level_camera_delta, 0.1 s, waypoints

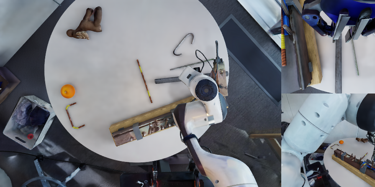R 257 983 -68, 17 99 2, -13 0 99, 33. Camera 1100, -1 99 -13, 100 1 0

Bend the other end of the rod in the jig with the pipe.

R495553509499500499513
